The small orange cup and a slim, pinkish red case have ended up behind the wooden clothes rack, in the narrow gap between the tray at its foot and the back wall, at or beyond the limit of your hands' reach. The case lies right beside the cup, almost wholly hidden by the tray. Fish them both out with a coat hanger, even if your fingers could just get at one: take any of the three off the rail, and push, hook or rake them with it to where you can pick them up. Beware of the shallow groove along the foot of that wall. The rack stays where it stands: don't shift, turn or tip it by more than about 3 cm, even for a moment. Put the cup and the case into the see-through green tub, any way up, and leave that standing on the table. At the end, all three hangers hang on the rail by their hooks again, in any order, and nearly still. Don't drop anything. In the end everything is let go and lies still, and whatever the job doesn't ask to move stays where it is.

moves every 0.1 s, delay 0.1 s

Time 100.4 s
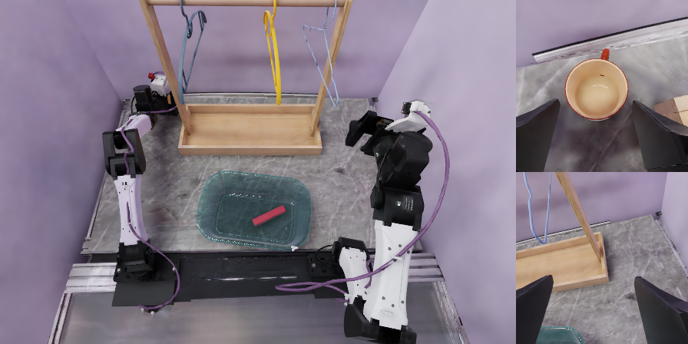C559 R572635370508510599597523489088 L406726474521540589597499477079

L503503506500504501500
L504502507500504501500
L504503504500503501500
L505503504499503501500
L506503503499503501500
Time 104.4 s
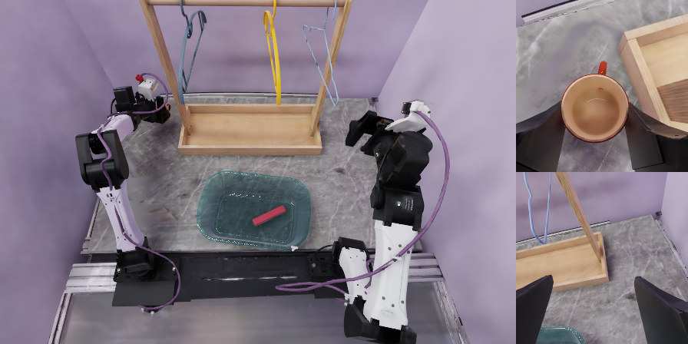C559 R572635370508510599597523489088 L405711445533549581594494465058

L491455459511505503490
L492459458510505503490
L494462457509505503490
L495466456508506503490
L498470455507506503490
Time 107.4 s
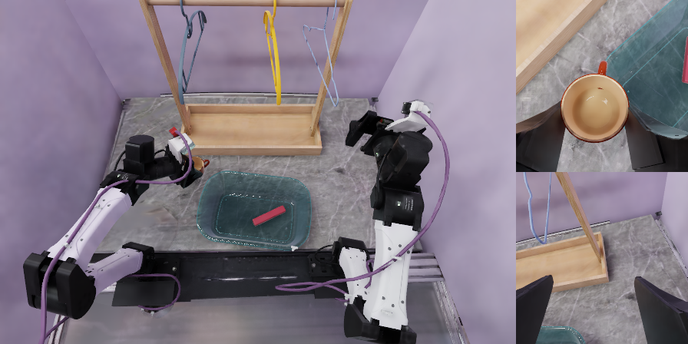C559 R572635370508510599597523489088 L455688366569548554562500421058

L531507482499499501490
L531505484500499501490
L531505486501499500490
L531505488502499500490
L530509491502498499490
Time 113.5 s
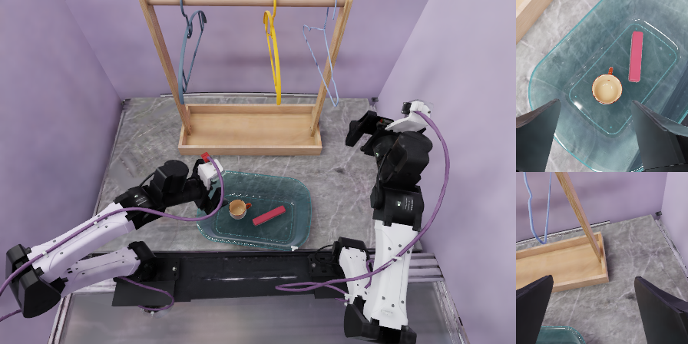C559 R572635370508510599597523489088 L473688347572551547555500416077

L501494499
L501494500
L501496500
hold
hold
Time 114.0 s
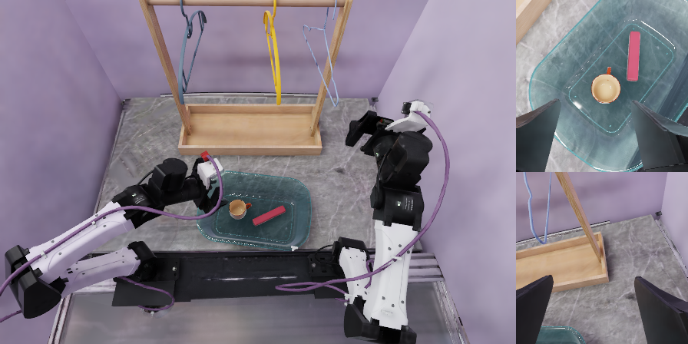C559 R572635370508510599597523489088 L473686346573550546553500415077

hold
hold
hold
hold
hold
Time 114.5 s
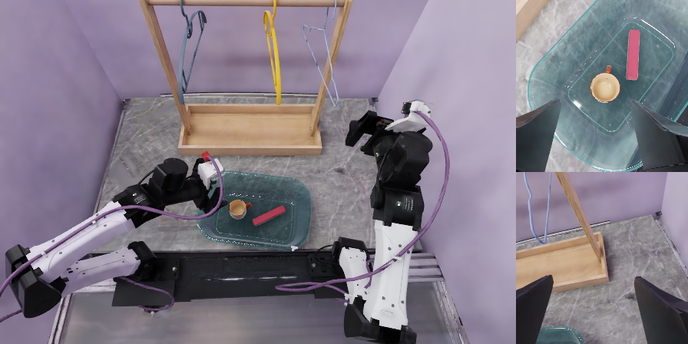C559 R572635370508510599597523489088 L473687346573551545553500415077

hold
hold
hold
hold
hold
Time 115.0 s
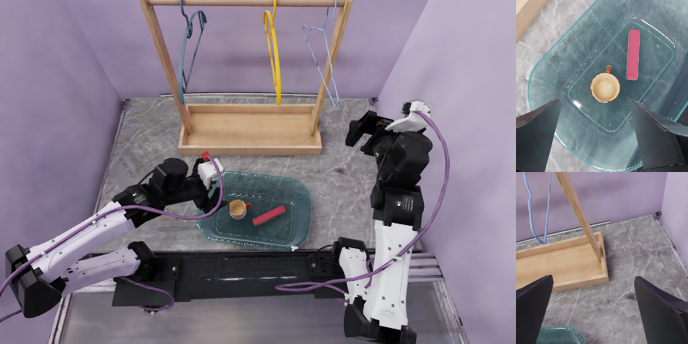C559 R572635370508510599597523489088 L473687346573551545553500415077

hold
hold
hold
hold
hold
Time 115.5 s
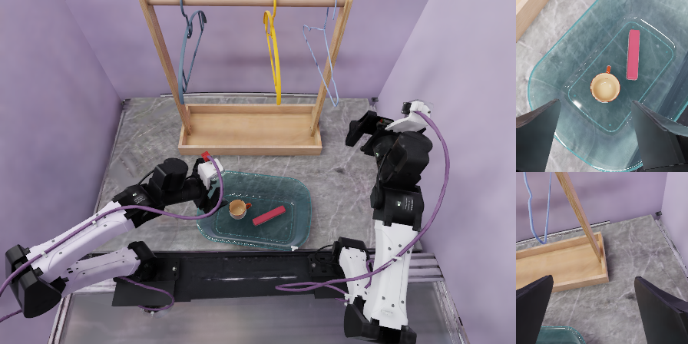C559 R572635370508510599597523489088 L473687346573551545553500415077

done
